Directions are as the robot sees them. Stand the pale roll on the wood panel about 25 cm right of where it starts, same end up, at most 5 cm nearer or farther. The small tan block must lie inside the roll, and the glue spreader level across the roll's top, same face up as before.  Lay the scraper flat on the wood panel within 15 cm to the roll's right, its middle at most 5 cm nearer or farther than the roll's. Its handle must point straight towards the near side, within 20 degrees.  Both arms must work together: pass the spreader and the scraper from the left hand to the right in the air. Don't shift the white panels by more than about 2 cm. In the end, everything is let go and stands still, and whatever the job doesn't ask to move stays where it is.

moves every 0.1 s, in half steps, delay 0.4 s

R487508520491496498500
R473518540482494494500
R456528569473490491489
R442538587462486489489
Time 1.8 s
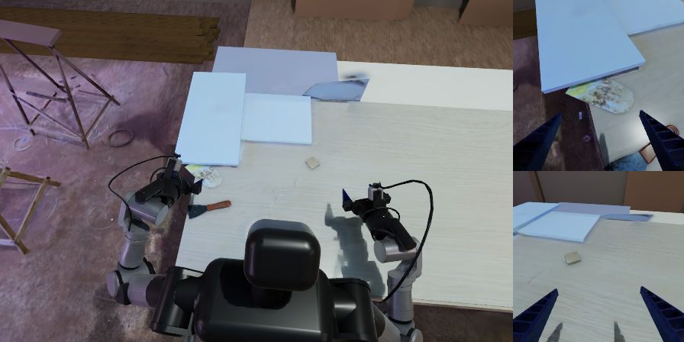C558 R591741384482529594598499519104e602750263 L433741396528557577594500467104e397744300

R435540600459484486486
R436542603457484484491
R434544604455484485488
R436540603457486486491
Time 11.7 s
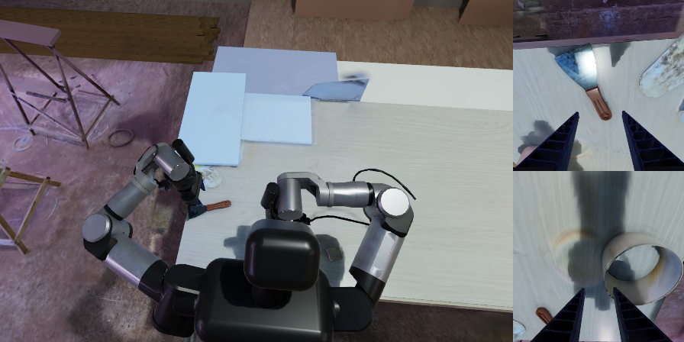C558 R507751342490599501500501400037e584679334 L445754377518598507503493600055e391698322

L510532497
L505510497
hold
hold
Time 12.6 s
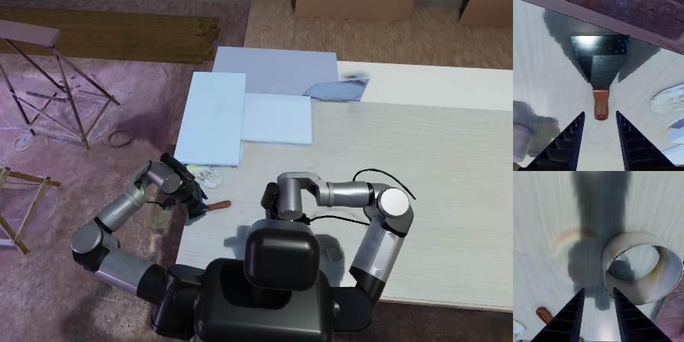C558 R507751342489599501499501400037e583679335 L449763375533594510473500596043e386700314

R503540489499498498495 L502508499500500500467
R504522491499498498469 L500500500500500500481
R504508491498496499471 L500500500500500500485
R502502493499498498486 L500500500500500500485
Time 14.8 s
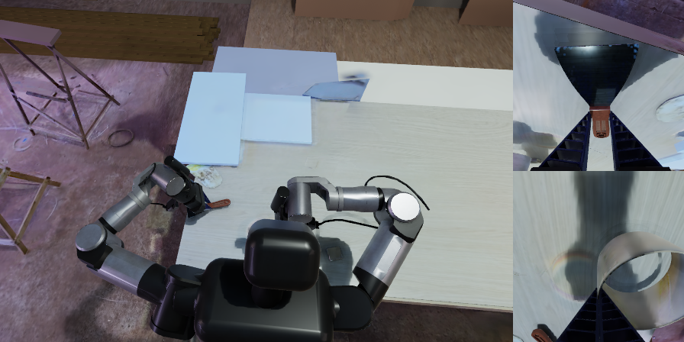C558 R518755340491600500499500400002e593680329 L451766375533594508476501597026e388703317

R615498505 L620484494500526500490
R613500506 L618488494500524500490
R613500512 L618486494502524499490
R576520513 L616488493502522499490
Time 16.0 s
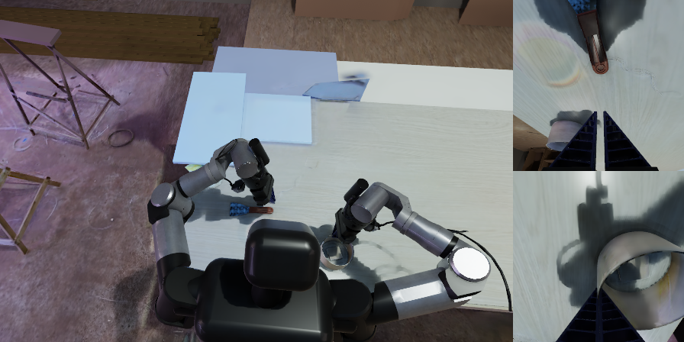C558 R569762341490600499499499400002e621681293 L512751371534594493519500598011e432706349

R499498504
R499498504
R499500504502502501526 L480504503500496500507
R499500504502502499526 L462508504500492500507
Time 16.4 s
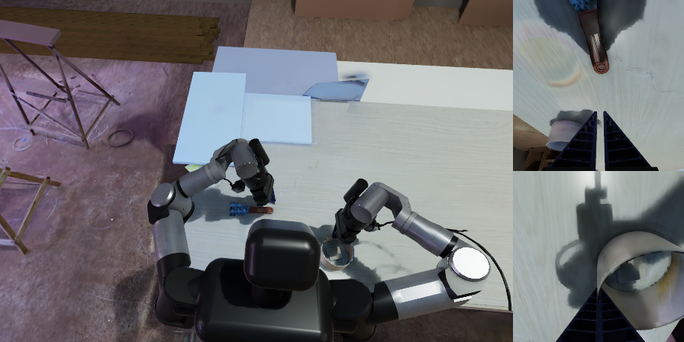C558 R569762341491600499500499400002e621681294 L513751371534594492520501598011e432706349

R501500502500500500518 L435514504500488500520
L416518503500484500517
L410526505500482500518
L414530502500484500510
L452538500500490500505
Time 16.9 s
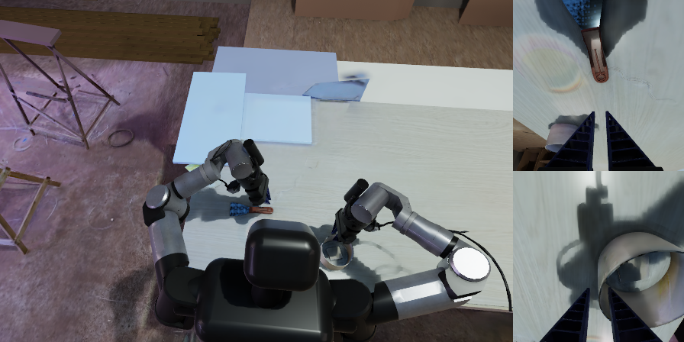C558 R569762342491600500499499400026e621681293 L507752372534594494516500599020e426706347

L493544498
L507528494
L505510495
L506500498
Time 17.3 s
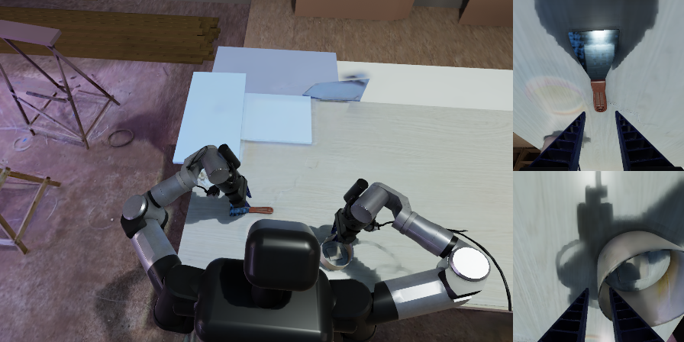C558 R569762342490600500500499400027e621681294 L490758374534594499504500600041e412709341

L506500498
L504500499
hold
hold
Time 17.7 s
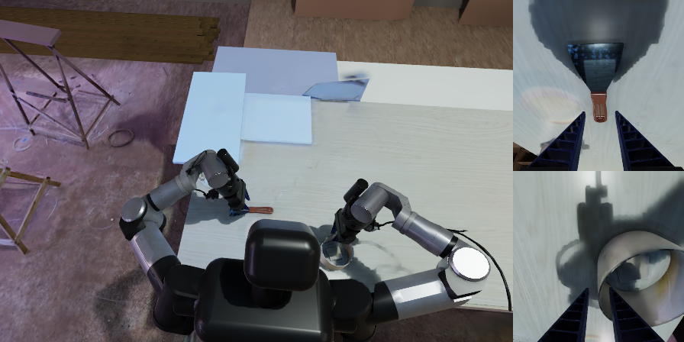C558 R569762342490600500500500400027e621681294 L489762374534594499503500600041e410711339

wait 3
L508520498
L514540496
L513548493
L512544497
L508526498498500501469
L499508498498498501469
L498500501500498500481
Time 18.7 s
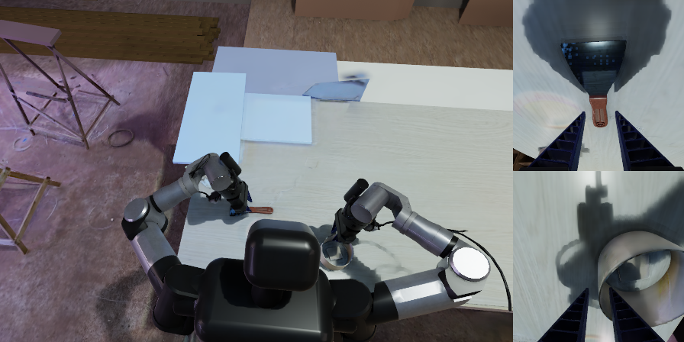C558 R569762342490600500499500400027e621681294 L492767373534594499503499600041e411713340

L498500501500500500486
L498500501500500500486
L496500501500498500486
L498500501
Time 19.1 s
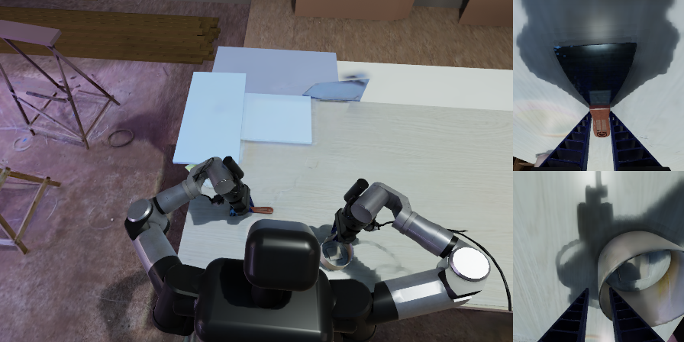C558 R569762342490600500499500400027e621681294 L493771373534594499504500600025e412716340

L500500500
hold
hold
R500480500 L500482500
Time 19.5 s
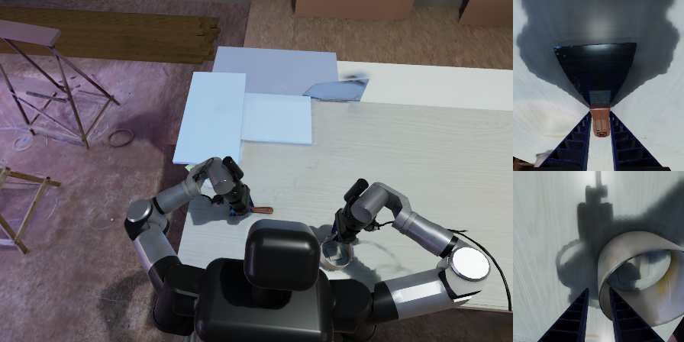C558 R569762342490600500499500400027e621681294 L493771373534594499503500600025e412716339

R502460499 L500464500
R487434514502504499500 L515436502502504499490
R471420524502508499500 L529420501500508500490
R440434549504512499523 L564426500500514500490
R421454564502516499523 L586444498502518499490
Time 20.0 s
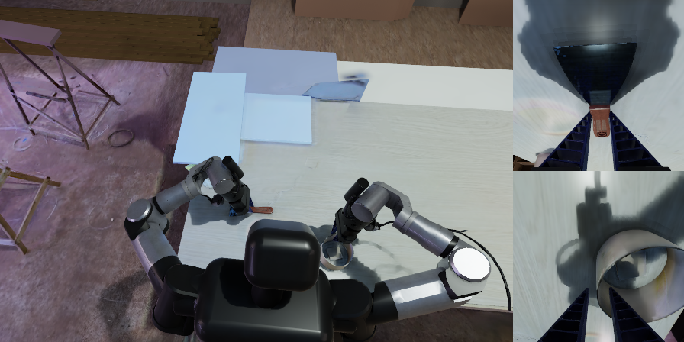C558 R569760341490599499499499400027e621680294 L493769373534594499503500600025e413715340

R412466568502516499512 L594462494500522500490
R413470570502518499500 L590474495500520500490
R416480565500514500500 L569484497500514500490
R421488564501514498500 L548488500500510500490
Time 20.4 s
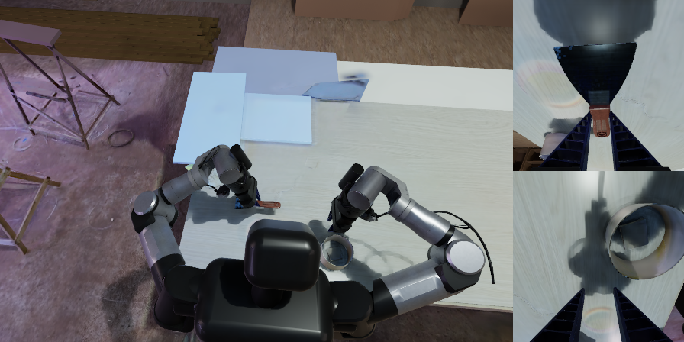C558 R560747348490600500491499400043e617679302 L502755373534594496511500599025e421709345

R440496549501510498500 L523494500
R457500534500506500500 L506498500e502480501
R480502518 Le496482501
R495500505 L497500503
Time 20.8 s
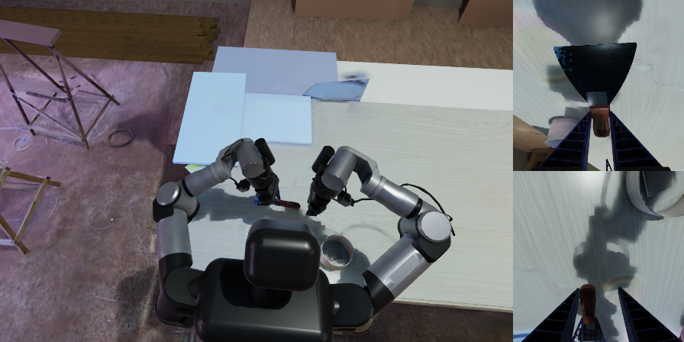C558 R542742362491600502479500402049e604680321 L519750371534594492524500597025e437705350

hold
hold
hold
R500518500
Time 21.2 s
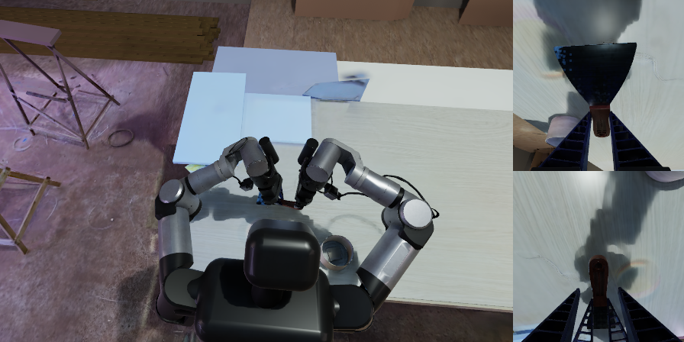C558 R534742368491600502475500403049e596681328 L520750371533594491525500597025e439703351

R498536501
R497546495499498498493
R494546493499496498493
R496528493498496499466
R498510492498498499469
R499502498500498500482
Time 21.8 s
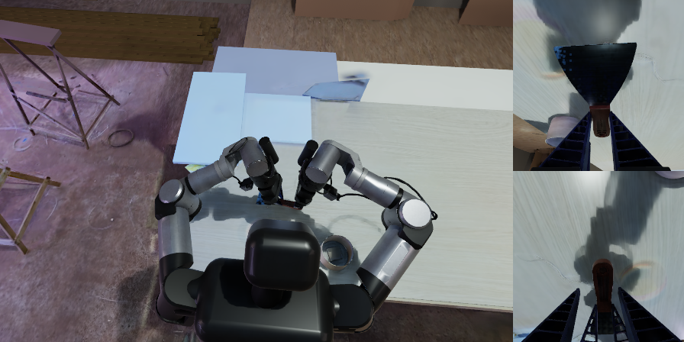C558 R534746370491600503473501404048e597682328 L520750371533594492525500597025e439703351

R499502498502498499485
R499502498502498499485
R499502498500500500485
hold
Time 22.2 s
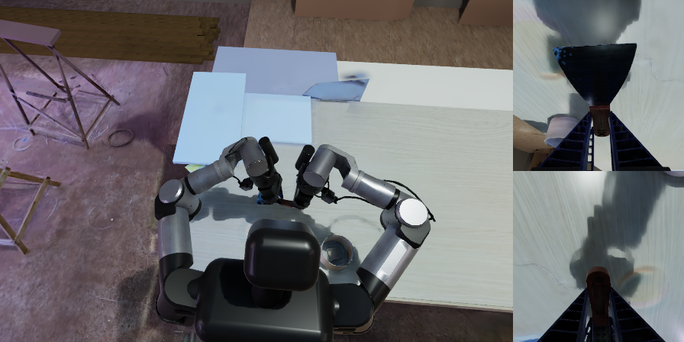C558 R534750369491600502474500403028e596684329 L520750372534594492524500597025e438703351

hold
L502498499500500500540
L502498499500500500540
L489476507500500500535
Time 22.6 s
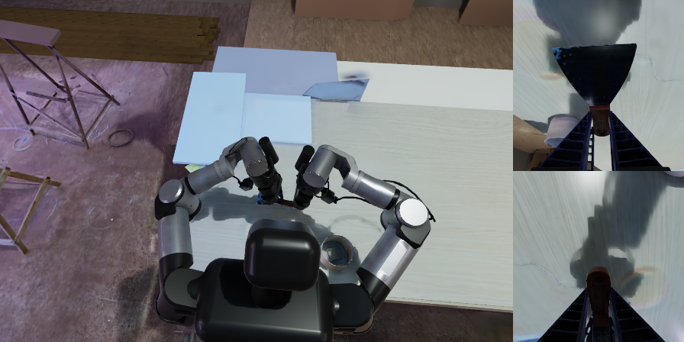C558 R534750369492600502475500403028e596684329 L520750372533594492524500597025e438703351

L480454509500498500515
R517500485500510500490 L461456525499476502506
R534500473500520500490 L444472533495456505500e452466492
R558500452500532500490 L439492534493446506505e445474487
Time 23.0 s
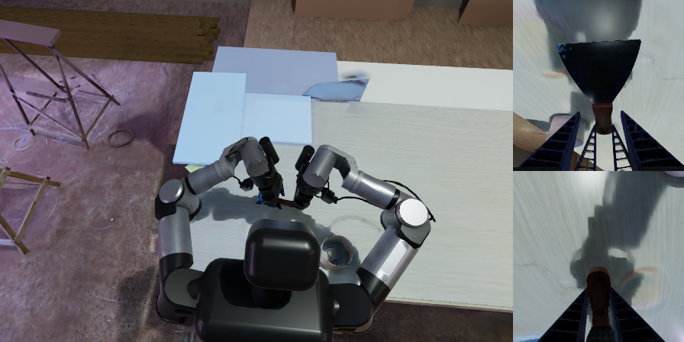C558 R534750369492600502475500403028e597684328 L520749371533594491525501597061e438702351

R575500437500544500490 L441506536493444506500
R587500428500548500490 L441516534491444506505
R586500426500548500490 L441516534491444506500
R588502426499550498490 L441514534493444506505
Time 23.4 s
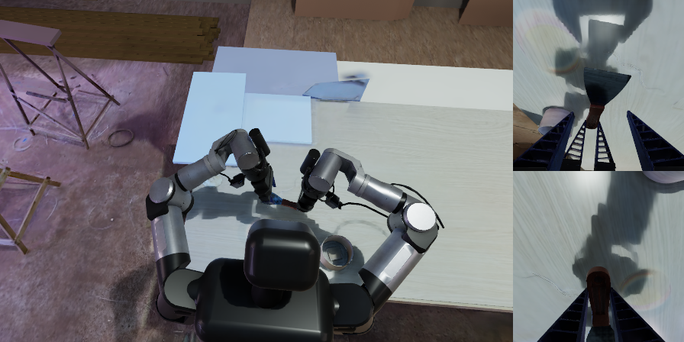C558 R539750365492600503462500407028e602683323 L512742375533594495503504600072e432697350

R586502426499550498490 L441514534493444506500
R588502424500552500490 L439514534491442506505
R588502424500552500490 L439514534491442506500
R588502424498552499490 L439514534491442506500
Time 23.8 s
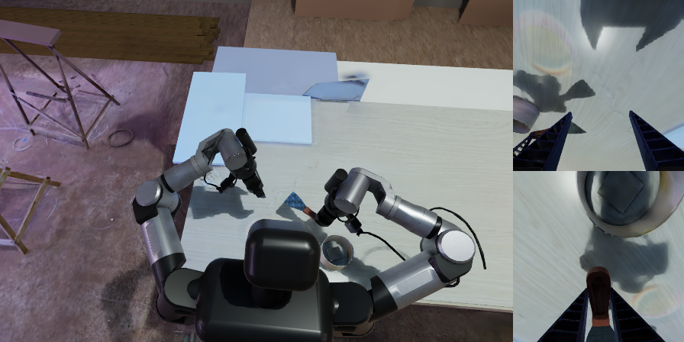C558 R558750352493600507430500428028e616678303 L500744382529596502462510592078e424695347

R588502426498552501490 L438516533491442506500
R588506426500552500490e459460366 L437514535491442506505
R588510426500554500490e446458380 L437514535492444508505
R567548439498540499490 L437514535492442508506
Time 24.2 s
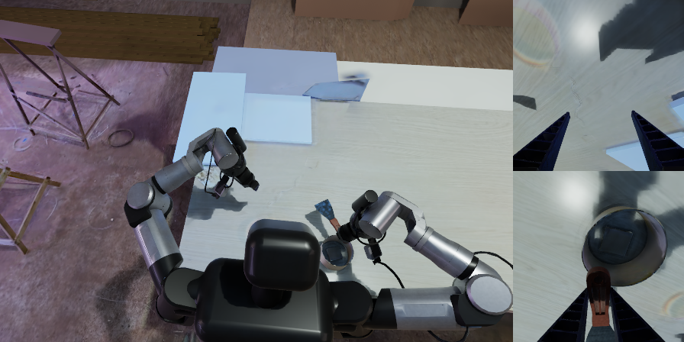C558 R577750337497600509408500461028e621673275 L488746389523597507426513567083e419694345

R546588455498528501490 L437512535491442506500
R517592471497514503490 L437510535491442506505
R500578484496504501490 L437510535493442506500
R490554492 L440512532493442506505
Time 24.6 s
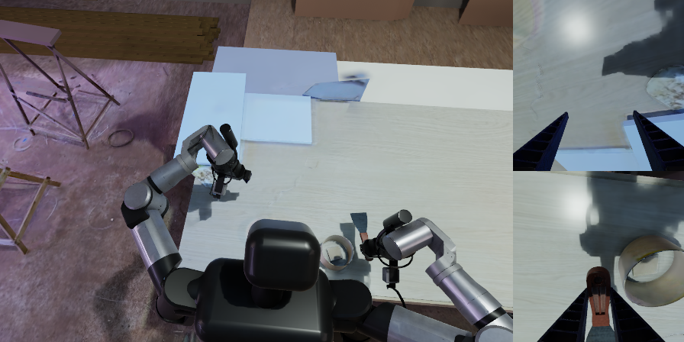C558 R595752323500599511400500499028e614666251 L476749395515598508405512529088e417693344

R489534490 L438514533491442506500
R495516495499498502523e502494514 L441512534491444506500e527488509
R495506495499498502523e498492507 L438512533491442506500e534486512
R499496498500500500517 L446538531493450506500
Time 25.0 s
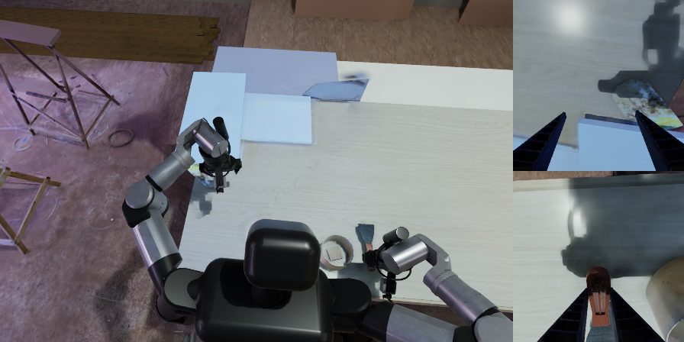C558 R600768319502599510400501509028e614665252 L463751402508599507401509486094e418692345

R502490499 L453566527489460505500
R500492500 L471546516493476504500
L485514506499492502500
L495500503
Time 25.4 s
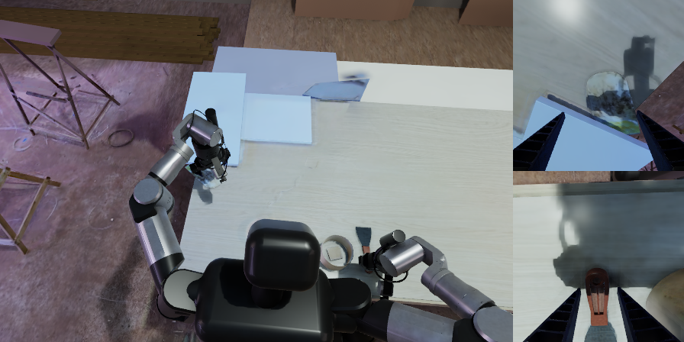C558 R599771318500600509400500508048e615665254 L451755408502600502415503448096e424691347

hold
L496500501
L494500502
hold
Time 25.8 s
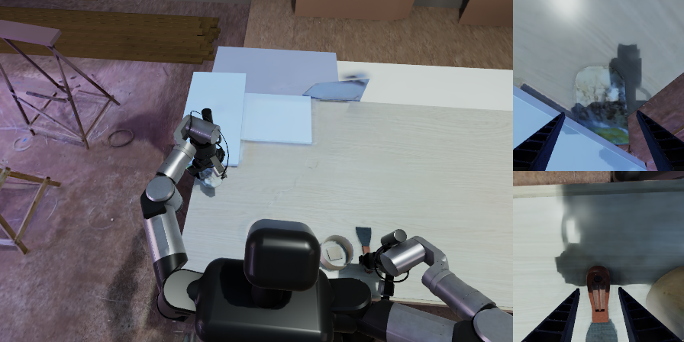C558 R599771318501600509400500509050e614664253 L447762411500600497423499436096e429694349

hold
hold
hold
L500506500
